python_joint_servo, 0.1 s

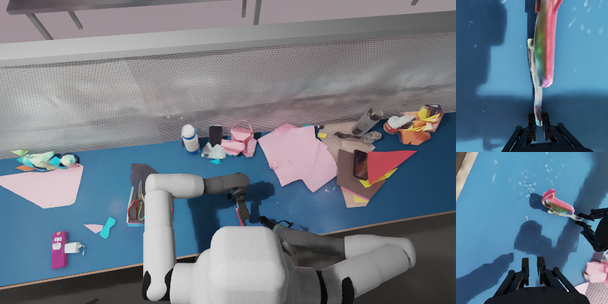R joints 48 66 -111 -131 -42 36 24, 239 -112 53, 42 38 -82, 56 60 57, 12. L joints -77 13 115 -84 8 8 -61, 353 9 12, 1 0 -100, -35 94 0, 9. Camera 56 57 1256, 40 0 -92, 2 -100 1
right.servo_j([0.835, 1.144, -1.933, -2.293, -0.724, 0.631, 0.420])
right.gripper.move(0.012)
left.servo_j([-1.335, 0.225, 2.010, -1.474, 0.138, 0.140, -1.073])
left.gripper.move(0.009)

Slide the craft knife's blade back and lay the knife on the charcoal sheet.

right.servo_j([0.806, 1.121, -1.936, -2.289, -0.721, 0.668, 0.394])
right.gripper.move(0.011)
left.servo_j([-1.329, 0.225, 1.997, -1.457, 0.120, 0.177, -1.078])
left.gripper.move(0.000)
